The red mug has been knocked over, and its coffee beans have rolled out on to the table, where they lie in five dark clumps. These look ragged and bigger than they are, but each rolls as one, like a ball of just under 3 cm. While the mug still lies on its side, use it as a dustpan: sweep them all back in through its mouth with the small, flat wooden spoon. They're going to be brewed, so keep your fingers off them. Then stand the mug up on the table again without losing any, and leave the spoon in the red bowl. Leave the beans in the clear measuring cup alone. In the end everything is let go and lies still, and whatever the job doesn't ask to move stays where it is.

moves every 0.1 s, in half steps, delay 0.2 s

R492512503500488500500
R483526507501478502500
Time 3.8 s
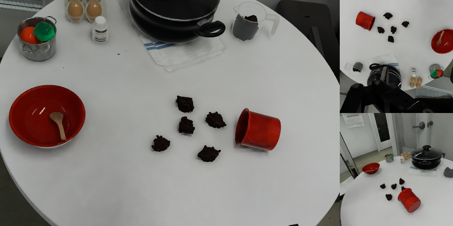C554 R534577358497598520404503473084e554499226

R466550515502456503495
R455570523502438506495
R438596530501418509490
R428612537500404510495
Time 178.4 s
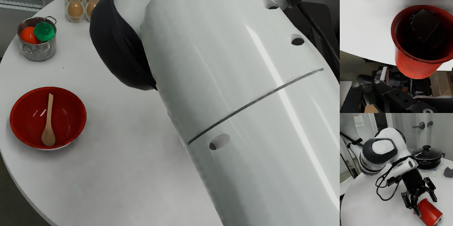C554 R610699392562578498502501600084e516568333

R496526505
R496524505
R496526505
R496526505
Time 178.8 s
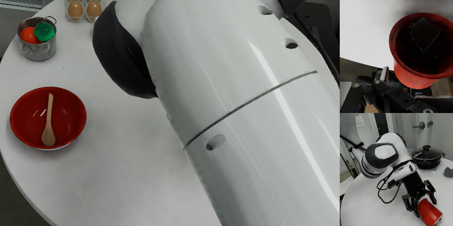C554 R610702392562578498502501600084e517571333

R496528505
R496524505
R498518504
R497512502
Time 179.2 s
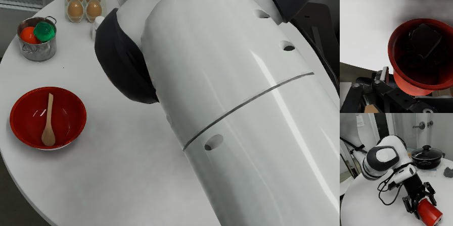C554 R610705392562578498502501600084e517573334

R497508502
R495506504
R495506504
R495506504
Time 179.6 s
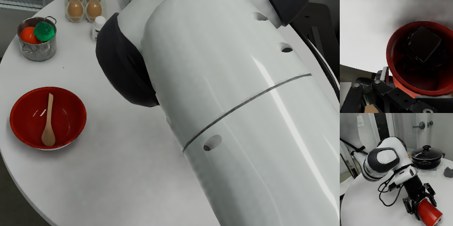C554 R610706392562578498502501600084e518574334

R495506504
R497504502
hold
hold
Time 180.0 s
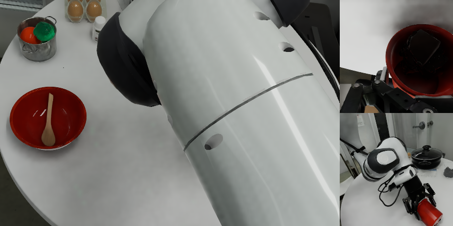C554 R609707392561579499502500600084e518574334

hold
hold
hold
R500498500497500500460
R500498500497500500460
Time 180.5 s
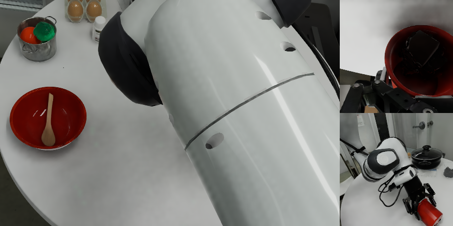C554 R609707393561579499502500600084e518574334

R500498500497500500460
R502498499497500500460
R502498499497500500460
R502498499497500500460
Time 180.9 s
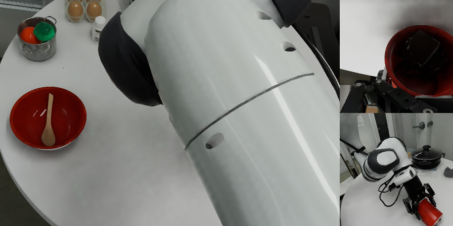C554 R609707393561579499502500600081e518574334

hold
hold
hold
hold
R499490498500500510490
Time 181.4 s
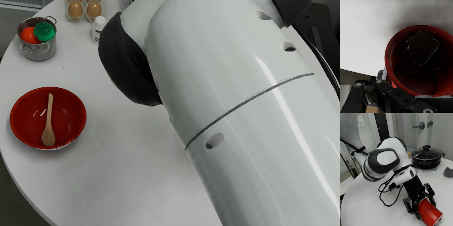C554 R609707393561579499502501600081e519574334

R494480499501500522490
R489468498502502536490
R480456500504502549490
R471446501505502558490
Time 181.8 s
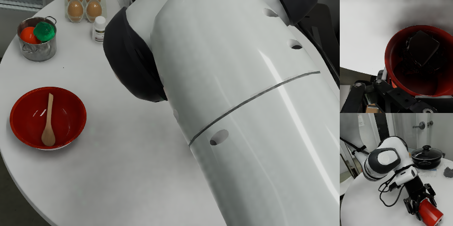C554 R610707393557582497501503600081e524570335

R464436502506500562490
R441444508505494561490
R420456509500490557490
R401472507496486555490
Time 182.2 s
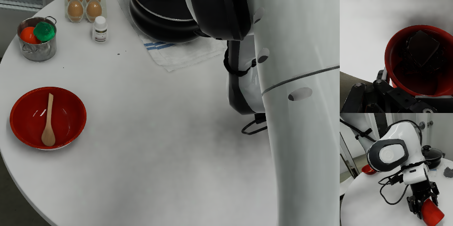C554 R609702394532595497502502600081e543555337

R391484507493482552490
R391492507492482550490
R398496510492482550490
R405498512492484550490
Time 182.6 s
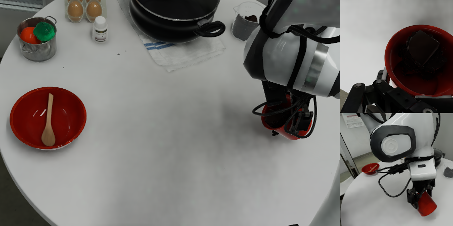C554 R596700395505600496494505600081e562546333

R406500514492484550490
R407502516492486550490
R405508520492486550490
R404516521492486550490
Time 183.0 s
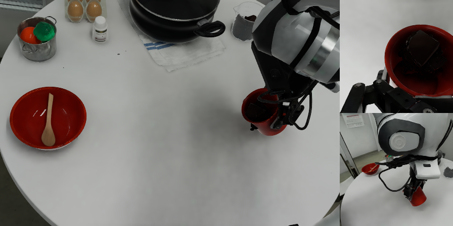C554 R583698397480597490483507598081e573546331

R404522521492486550490
R405526522491486551490
R406526524491486551490
R407526526491488551490
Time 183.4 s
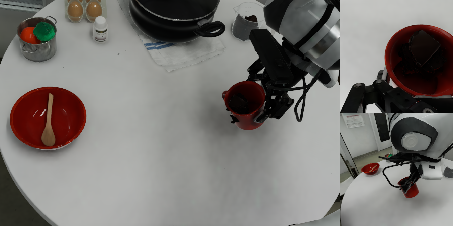C554 R570697398457589483473505596081e580552330

R412526525490488547490
R431526521492492536490
R441536518493496528490
R449540515494498522490
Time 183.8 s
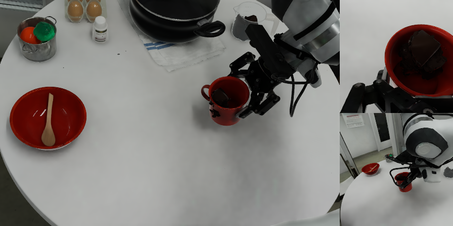C554 R559698401439575475465502594081e583563331

R454538511494498519490
R464540509495500514490
R473540507496500508490
R479538505495502504490
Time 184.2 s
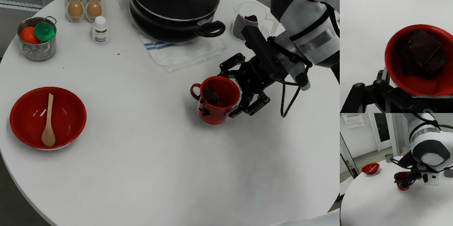C554 R555701402433569473462499593081e584573332

R481532501
R480532500
R479532498
R479530498
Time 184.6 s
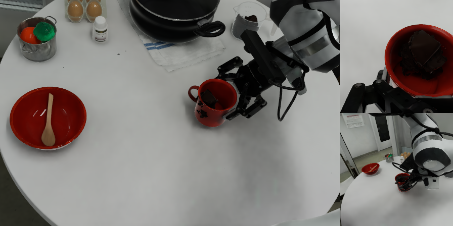C554 R555704403431568474463498593081e583578332

R479526498
R478522496
R478518496
R478516496
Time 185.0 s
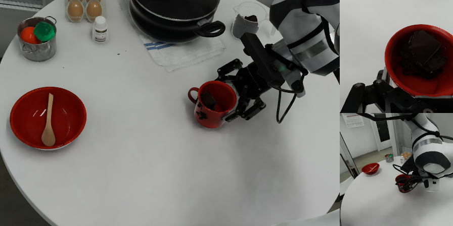C554 R555706403431567474463498593081e583580332

R478514496
R480514497
R488512497
R496506498
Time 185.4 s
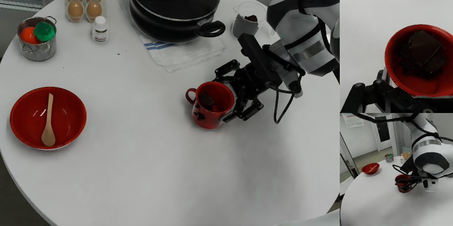C554 R553707403431567473462498592081e582582332

hold
R507500500
R506500498
R503500498
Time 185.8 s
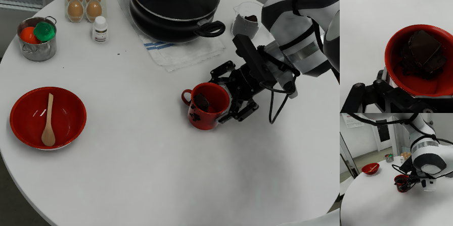C554 R552708403431567472463500593081e581583332

hold
hold
R500492497496500508490
R500486497493500518490
R500478500490500527490
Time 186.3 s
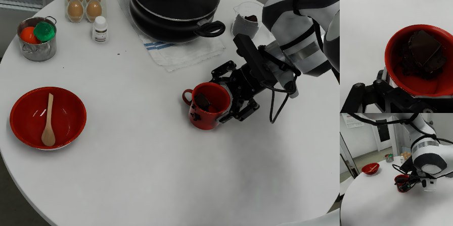C554 R552708402431567472463501593081e581584332

R500476507490502534490
R499488513496504522490
R499500518503506508490
R495510516510506490490
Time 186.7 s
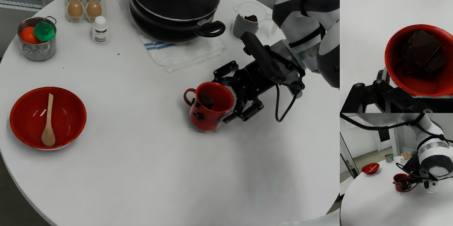C554 R553704400425556466460503592081e581589331

R492506516515504479490
R491506511514502478490
R493498500510500480490e493416518
R497502492507498485490e492440513
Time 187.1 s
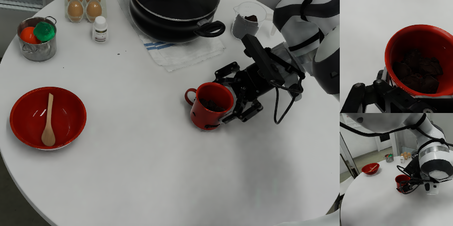C554 R552708403427562471464500593081e581590331

R500506490505498489490
R501504492504498495490
R501504492
R501504492
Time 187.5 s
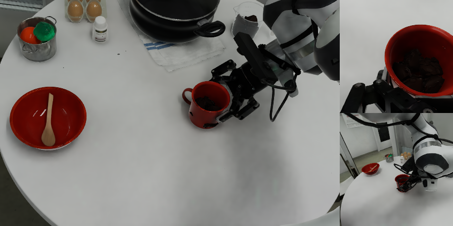C554 R552708404430566471463502593081e580585333

R501504492
R501504492
R501504492
R501504492
R501504492
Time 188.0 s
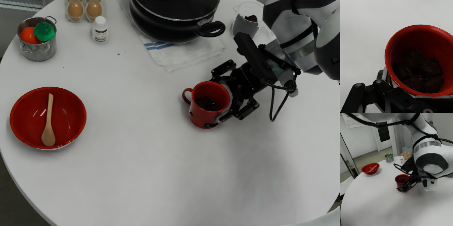C554 R552708404430566472463501593081e580584333

R502504493
R501504494
R499504496
R499504498
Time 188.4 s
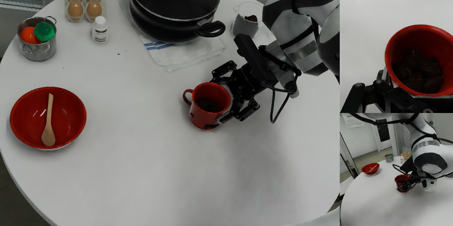C554 R552708403431567472463500593081e580583333

R497504500
R497504500
R497504500
R497504500
R497506500
R498506501500500500514
R498506501
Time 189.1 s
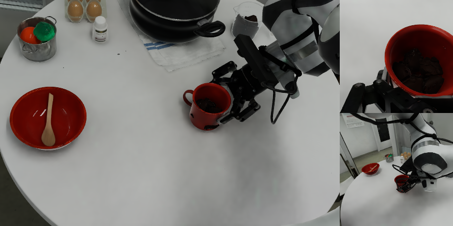C554 R552708403431567472463500593081e580582333

R498506501
R498504501
R499500506
R500498507
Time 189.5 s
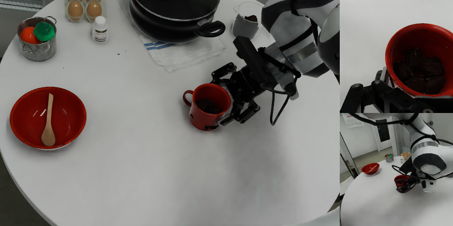C554 R552709402431567472463501593084e580582333

R501496509
R500496507
R500496507
R500496507
R515490511
R529484516
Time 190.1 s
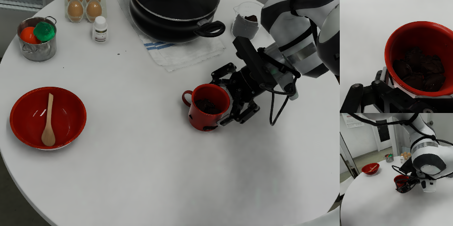C554 R552709402432567472463501593084e580583333

R545478517
R556472516
R561458512
R560444511
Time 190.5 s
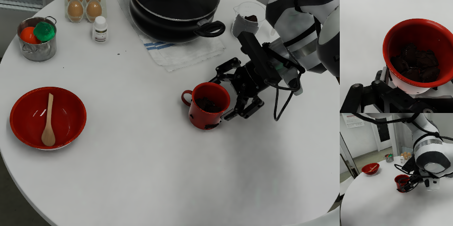C554 R557706406432568474463499593084e581583333

R546424506
R536408501
R524404495493498500500
R517406490493498500500
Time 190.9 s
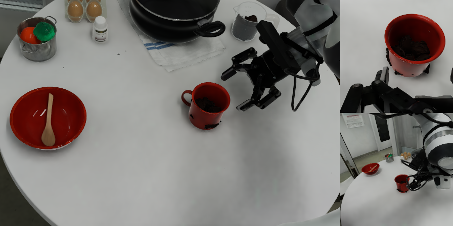C554 R564699409431568475464497593084e583582332

R509430481492498499500
R504454475490500500500
R499472471490500500500
R498482470488500501500
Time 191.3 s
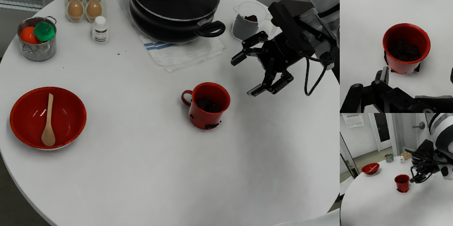C554 R566689412431569475463496593084e583577332

R500484473490500500500
R501482474490502500500
R503482480492500499500
R504484485
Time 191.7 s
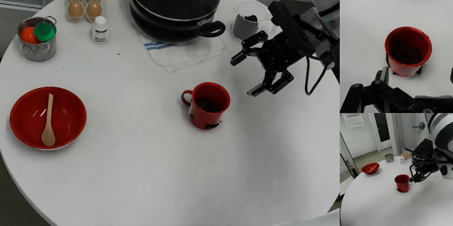C554 R566689410431568474463498593084e584575332

R501488492
R499496496
hold
R498504501
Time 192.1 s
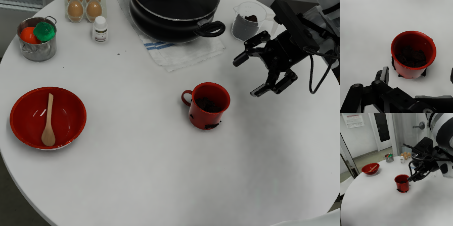C554 R566686408432567472463501593084e584573332

R500506503
R501504504
R501504504
R501504504
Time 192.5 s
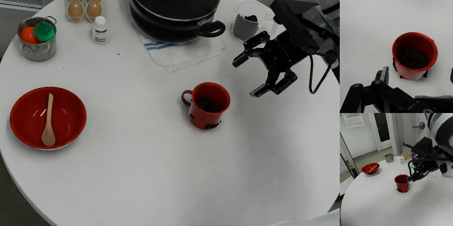C554 R566686408432567471462501593084e584572331

R501504504
R501504504
R501504504
R501504504
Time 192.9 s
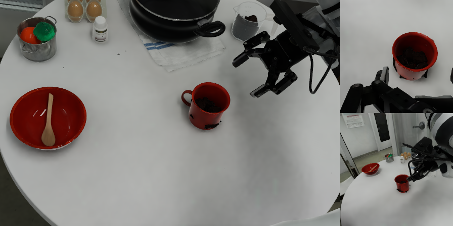C554 R566686408432567471462501593084e584572331

R501504504
R501504504
R501504504
R501504504
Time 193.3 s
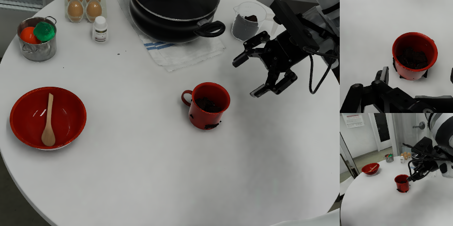C554 R566686408432567471462501593084e584572331

R501504504
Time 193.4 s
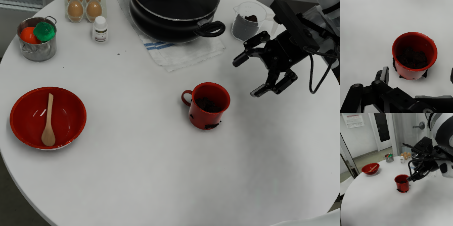C554 R566686408432567472462501593084e584572331

done
